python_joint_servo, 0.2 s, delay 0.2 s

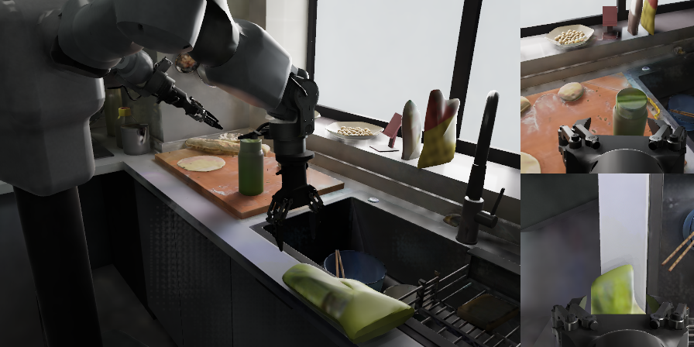R joints 3 -24 -59 117 4 -26 -65, 199 -544 107, -4 -11 -99, 94 -35 0, 87. L joints 2 -59 44 -117 -91 40 -51, 475 -113 236, 60 -54 -59, -67 -74 0, 85. Camera -490 -921 553, 77 53 -35, 56 -83 0
right.servo_j([0.045, -0.425, -1.032, 2.035, 0.062, -0.453, -1.142])
right.gripper.move(0.087)
left.servo_j([0.041, -1.026, 0.777, -2.048, -1.589, 0.703, -0.882])
left.gripper.move(0.085)

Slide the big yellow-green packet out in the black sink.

right.servo_j([0.044, -0.426, -1.032, 2.035, 0.062, -0.453, -1.141])
right.gripper.move(0.088)
left.servo_j([-0.056, -1.090, 0.880, -1.993, -1.637, 0.651, -0.862])
